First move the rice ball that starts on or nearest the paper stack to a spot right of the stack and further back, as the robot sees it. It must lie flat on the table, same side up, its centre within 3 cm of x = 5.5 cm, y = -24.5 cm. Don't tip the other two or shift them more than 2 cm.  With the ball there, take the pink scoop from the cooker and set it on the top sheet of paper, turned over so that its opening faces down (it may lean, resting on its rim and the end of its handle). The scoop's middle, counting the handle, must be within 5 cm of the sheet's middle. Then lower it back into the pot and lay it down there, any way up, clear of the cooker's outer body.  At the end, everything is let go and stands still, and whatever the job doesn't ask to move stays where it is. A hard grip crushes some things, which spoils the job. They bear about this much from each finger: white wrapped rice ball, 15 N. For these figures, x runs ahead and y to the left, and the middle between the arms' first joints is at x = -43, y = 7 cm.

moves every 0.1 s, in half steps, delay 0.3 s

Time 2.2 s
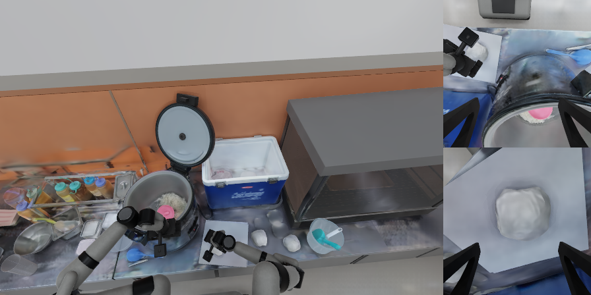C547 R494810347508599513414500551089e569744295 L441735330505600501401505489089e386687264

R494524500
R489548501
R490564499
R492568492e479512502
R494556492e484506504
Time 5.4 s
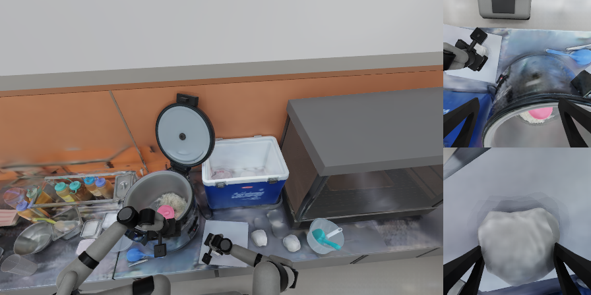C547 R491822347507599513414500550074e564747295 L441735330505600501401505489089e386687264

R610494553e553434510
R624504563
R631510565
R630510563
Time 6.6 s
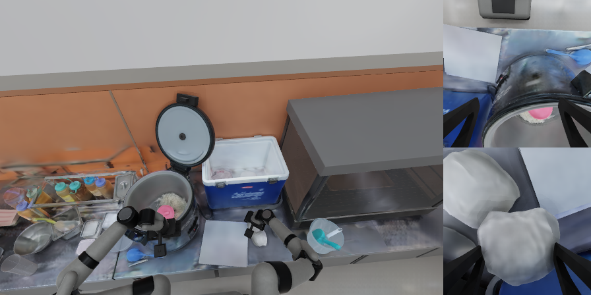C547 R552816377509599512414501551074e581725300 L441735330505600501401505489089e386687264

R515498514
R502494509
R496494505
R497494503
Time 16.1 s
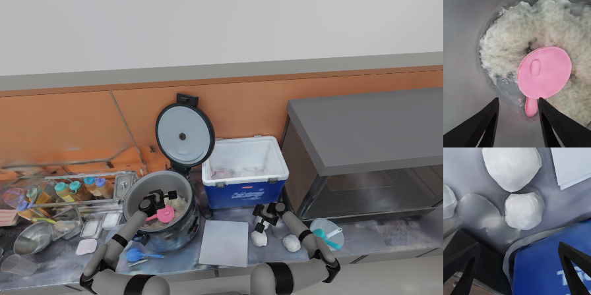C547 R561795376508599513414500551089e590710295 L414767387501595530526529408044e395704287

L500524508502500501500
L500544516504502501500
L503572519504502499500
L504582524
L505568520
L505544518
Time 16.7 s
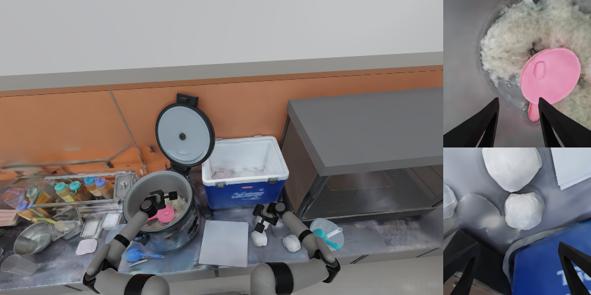C547 R561795376508599513414500551089e590710295 L414771389500595532525531408044e396707288

L505514514
L499496510
L498492506
L498492506
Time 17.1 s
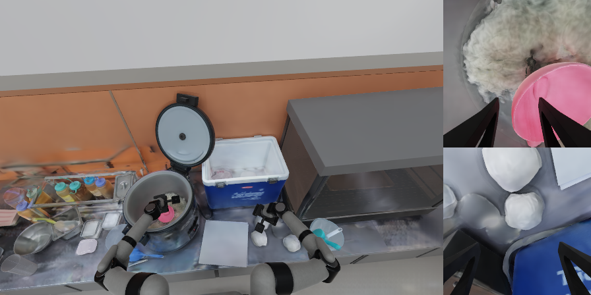C547 R561795376508599513414500551089e590710295 L414787392501595531524530408044e400716291

L499494504
L499494504
L499494504
L499496502
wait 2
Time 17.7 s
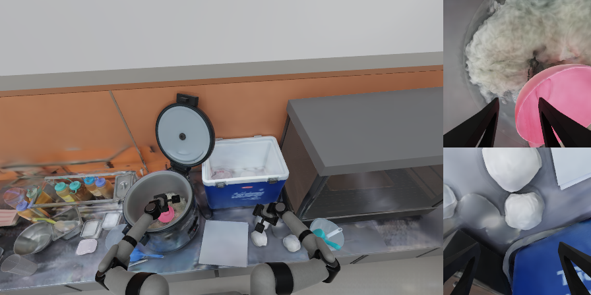C547 R561795376508599513414500551089e590710295 L414786393501595532524531408044e400716291

hold
L500498500500500500460
L500498500500500500460
L498500499500500500469
L498500499500500500490
L501502498500500500495
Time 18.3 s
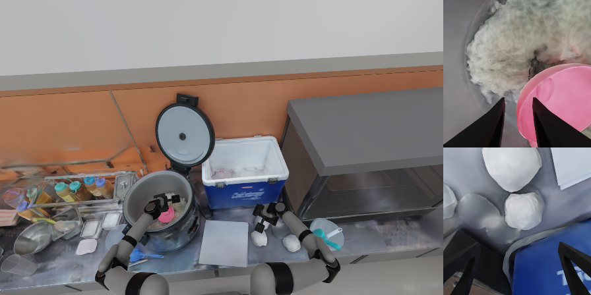C547 R561795376508599513414500551089e590710295 L414786393501595532525531408031e400716292

L501502498500500500495
L500502500500500500495
hold
hold
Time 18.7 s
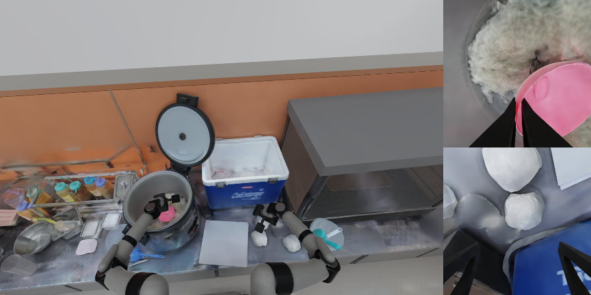C547 R561795376508599513414500551089e590709295 L414786393501595533525531408006e400715291

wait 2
R491492495499500510495 L507480496501502498495
R479484492497500520495 L513460491501504498495
R466470489495500534495 L523428485499508496495
R459460491495502542495 L526406482499510496495
R452450487494504550495 L533382478499514496495
R447448483493504556495 L537368473497516495495
R443446482494502561495 L534362474498520493495
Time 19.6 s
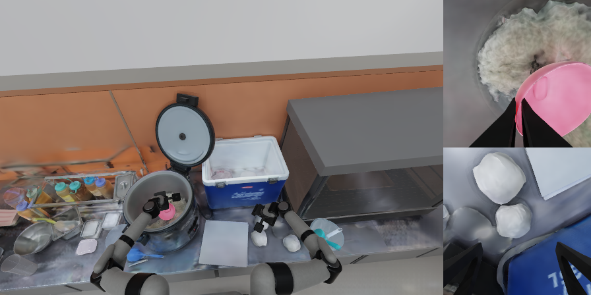C547 R555792374491599510415487552082e590708295 L418776392504594534521533408006e398711290

R443450480494502561495 L531358479500524492495
R440452475492504560495 L529362479501528490495
R442448478492504560495 L534368476499530489495
R441446480492502560495 L546380469499532489495
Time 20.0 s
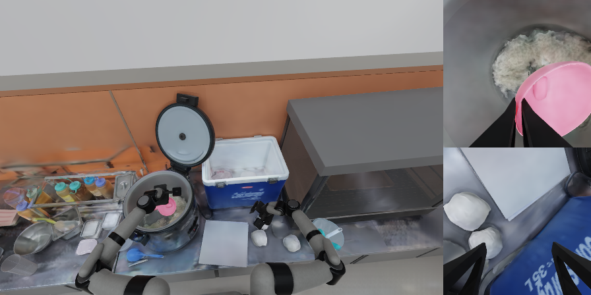C547 R544780371453588506428458555074e592707293 L426751388513594532510531405006e394699286

R441448482492502560495 L562390463497536487495
R435446480493502562495 L586418453497538487495
R435446478493504562495 L599442450500538485495
R437446479491504562495 L615470442498540485495
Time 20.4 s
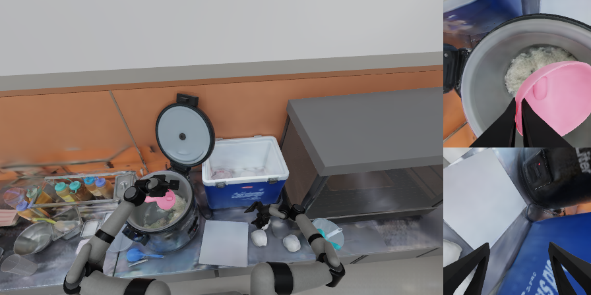C547 R532770367422562503452436561066e592710292 L434726383527592528492531405006e392689283

R436448476491502562495 L616484441497536487495e506494508
R434444476493500562500 L623494438497536487495e510498515
R435442474493502562500 L627494437499538487495
R437442474493502562500 L622492442500538485495
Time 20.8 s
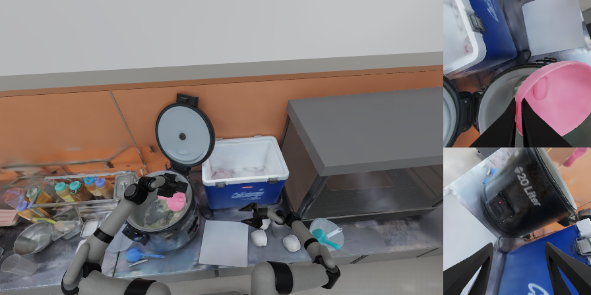C547 R521759364403524504484426565058e590717292 L453716374542589519472533410006e393687283

R438444475493502564500e470576488 L622494440498536485495
R446450479493502556500e466576487 L606496446497530487495
R453454481494502550500 L594498453499528489495
R468464487496502536500 L567496467498520493495
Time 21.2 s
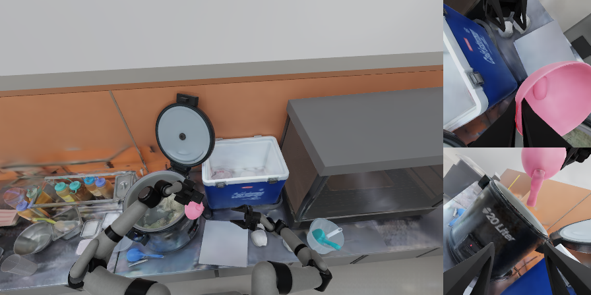C547 R508748360402483506516430569056e587727291 L476715363552585507453536419006e395689287

R479470492499500527500 L551496473499516496495
R491480495500500515500 L525498484499508498495
R497490497500500506500 L511502491
R501496496 L504502495
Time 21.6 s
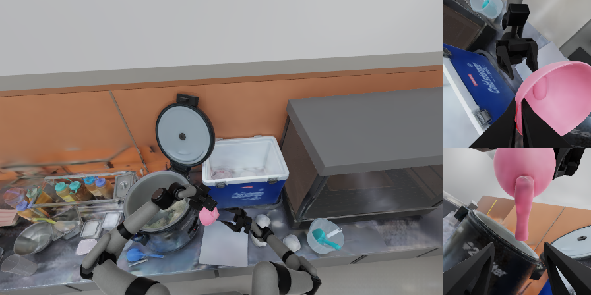C547 R500741357410457509536440572056e581739289 L492714355558581498444538427006e399692293

R501496496 L504502495e501492498
R501496496 L504502495
L504500495
hold
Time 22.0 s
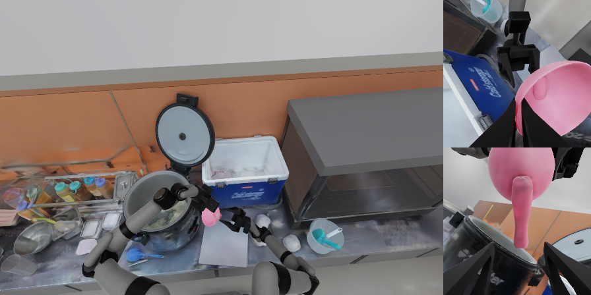C547 R499739357412453509538442572056e580740289 L494714354559581497442539428006e400693294

hold
hold
hold
hold
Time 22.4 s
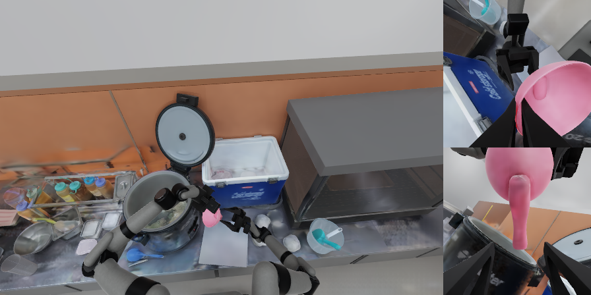C547 R499739357412453509539442572056e580740289 L495714353558581496442538428006e400692294

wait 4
R482490503500502500500
R463480506498504499500
R442470509
R433464511498504499500
R443470511
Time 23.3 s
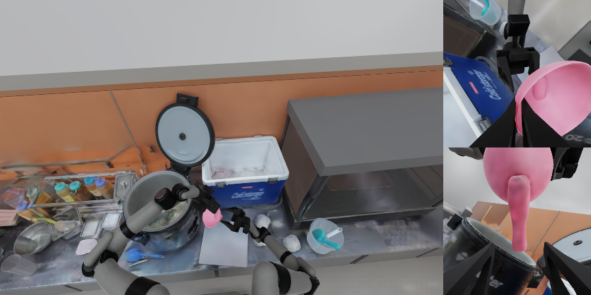C547 R497737357413452510539443572056e580740289 L495714353559581496442538429006e400692294

R459476507
R479490507
R489494503
R495500503
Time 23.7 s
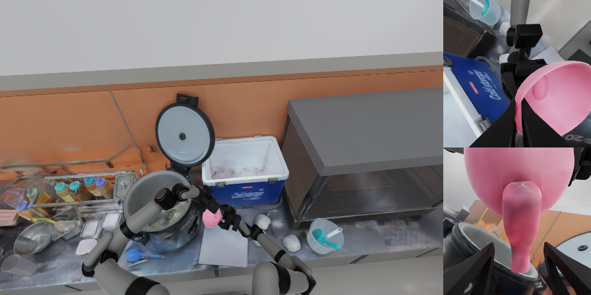C547 R487732358413452512541444572056e577742290 L495714353559581496442538429006e400692294

R495502503
R495502503
R497502503
hold
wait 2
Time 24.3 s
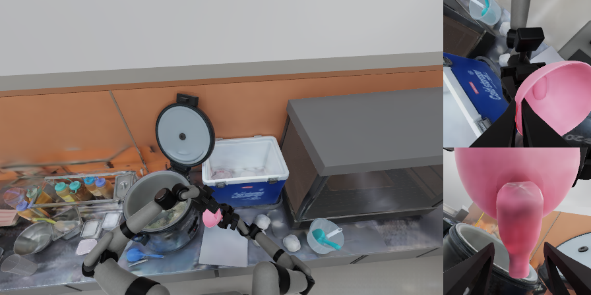C547 R485731359413452512541444572056e577743290 L495714353559581496442538429006e400692294

hold
R500502500501500498460
R500500500501500498460
R500500500500500500460
R500498500500500500476
R500500500500500500476
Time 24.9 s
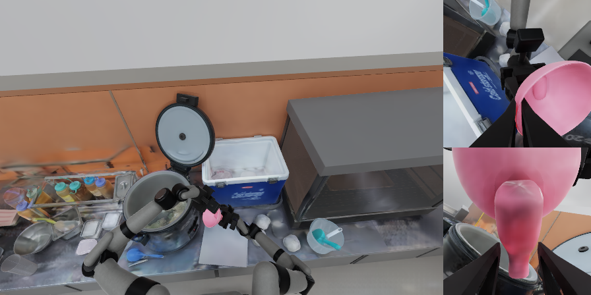C547 R485731359413453512541443572033e577743291 L495714353559581496442538429006e400692294

R500500500500500500476
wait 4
L498500499500500500540
L498500499500500500540
L500500500500500500536
L498500501500500500516
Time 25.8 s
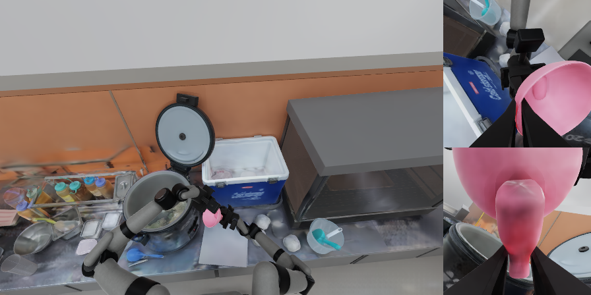C547 R485731359413453512541443572025e577743291 L495714353559581496442539429006e400692294

L498500501500500500505
hold
hold
hold
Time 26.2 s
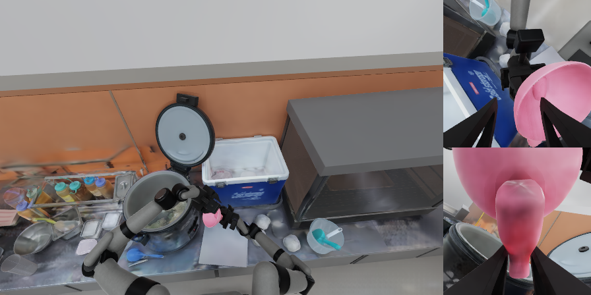C547 R485731359413453512541443572025e577743291 L495714353559581496441539429048e400692294

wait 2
R521512498
R541524493
R559544489506494487490
R565556491509492475490
R547558496517486459490
R526552497524480451490
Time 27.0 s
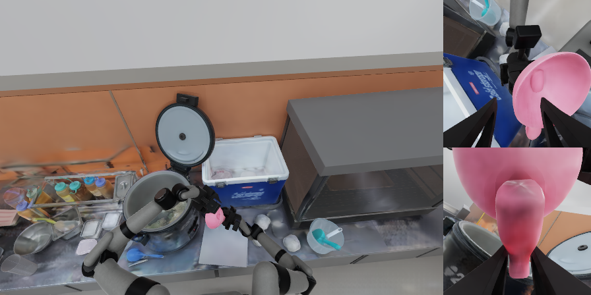C547 R489734358412454511539442572025e578741290 L495714353559581496441539429049e400692294

R515550500528478443490
R512556495529476440490
R514560495528476437490 L494512492503506505500
R515560498528476437490 L486524482504510509500
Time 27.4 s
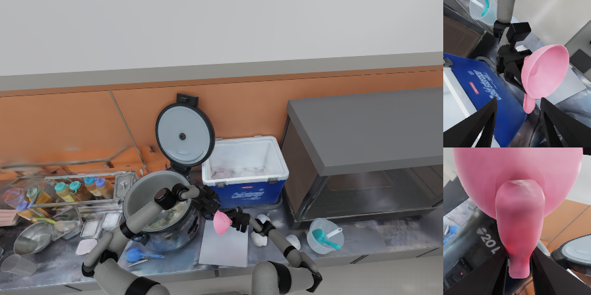C547 R497747357402482498512427567025e582734293 L495714353559581496441539429049e400692294

R515560500528476437490 L477542471506516516500
R516562502527478439490 L471556463505522520500
R514560502527478439490 L470560459507524521500e488486476
R511558499527476439490 L467558462507522521500e488480476
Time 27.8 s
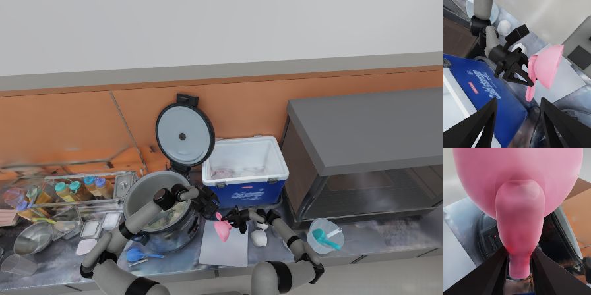C547 R499759356406527481467420550024e582726298 L493715352556583495438539432049e399691293

R507554498527474439490 L467554462509522521500
R508556500527476439490 L470546467511524520500
R506562502527476441490e478508519 L470554459507526521500
R503568503524476442490 L467556460505524520500e495482480
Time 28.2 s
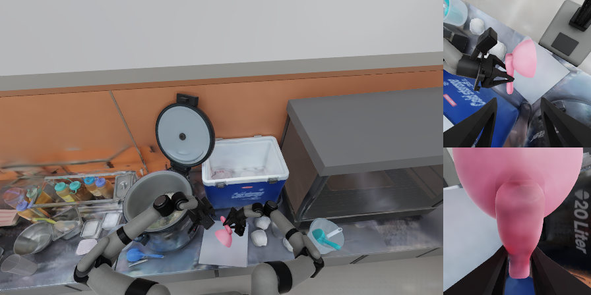C547 R503773356431569477427437528024e581721302 L487727344544589490423531444049e397690288

R493586504523478448490 L467556460505522518500e497476481
R484602504521480454490 L469548469509520519500
R475608508516484463490 L476532481510516515500
R474616503510488470490 L487528473506516510500
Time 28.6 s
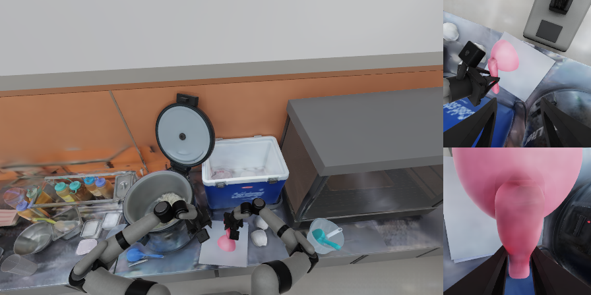C547 R506788357471594484404471505024e576722306 L481738336530595488411523460049e395689285

R477598500505492483490 L491516487503508505500e504480493
R480578497502496492490 L498510493e507476496
R487556494 L501496504
R493540496 L502492507
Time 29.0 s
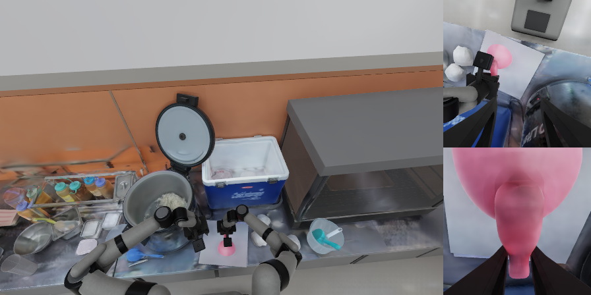C547 R503809359498600494400497494024e566732309 L477744332521597490406517471049e395686283

R492518498
R496504499
R496498499
hold
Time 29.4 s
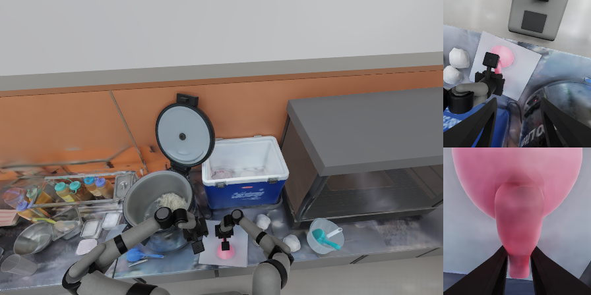C547 R502820358501600495400500493024e560738309 L476745331519598490406515471049e395684282

hold
hold
hold
hold
hold
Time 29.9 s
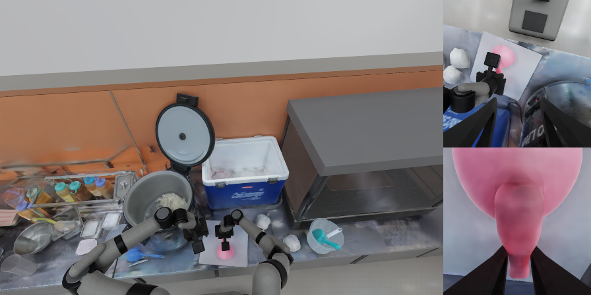C547 R502820358501600494400500493024e560738308 L476745331519598490406516471049e395684282

hold
R500500500500500500539
R501500498500500500539
R501500498500500500535
R502502499500500500514
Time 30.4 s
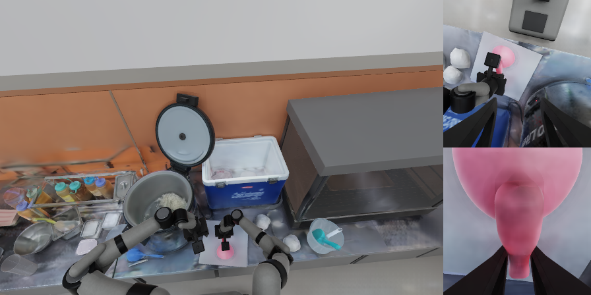C547 R501820358500600494400500492026e559738309 L476745331520598490406516471049e395684282

hold
hold
hold
hold
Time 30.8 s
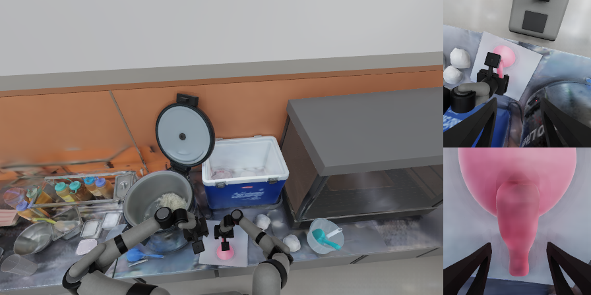C547 R501820358500600494400499492062e560738308 L476745331520598490406516471049e395684282

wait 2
R502476501
R506450502
R516414502
R527390507
R561388504501510496500 Le506482500
R593400501501516496500 Le507480498
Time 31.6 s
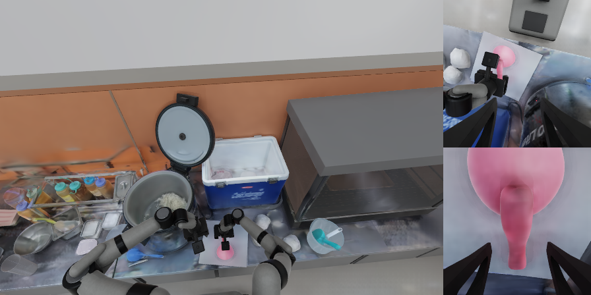C547 R501814357499600494400498491062e563735308 L476745331520598490406516471049e395684282

R633432493500524494500 L497496503
R652450490500530494500e590404444 L499496502
R659460488499532496500e582402435 L508516510501502502500
R658458485501530496500 L515532523503504505500
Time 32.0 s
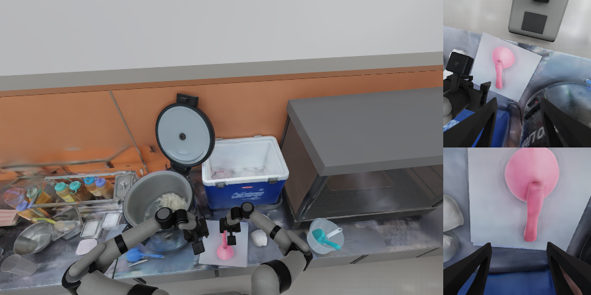C547 R512793357498600494400498497063e576721306 L476745331519598490406516471049e396682282

R636462490501526498500 L527560537502508507500
R617468489501522498500 L534580543499512510500
R581478491500516500500 L543596549499514512500
R560484492498512499500 L550600553501518513500e568560579
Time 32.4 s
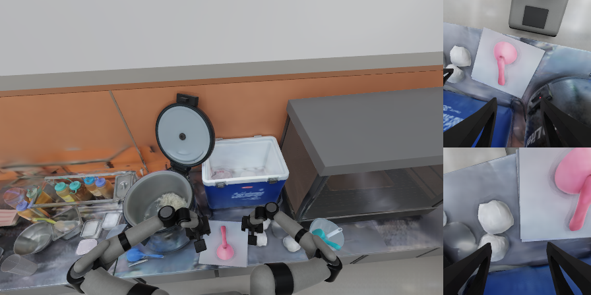C547 R541785354499600494401500516063e590705294 L478748335518598493405516474049e398685287

R528490497498506499500 L552604552503518513500e577558573
R510496501 L554600554505518512500
R503498503 L556604546502514509500
R501496502 L556612538500512508500
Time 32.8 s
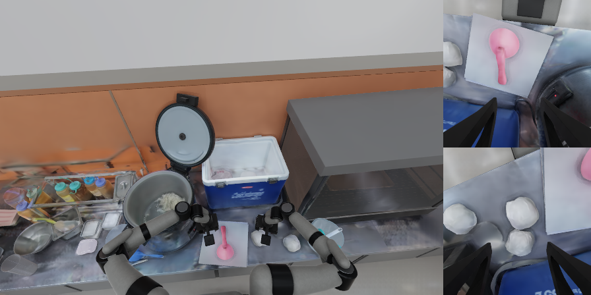C547 R556781352499600494403500525063e595696288 L485766347509599493402508482049e408698301

R501496502 L553604527501508504500
L551592518500506500500
L537568510
L525550507
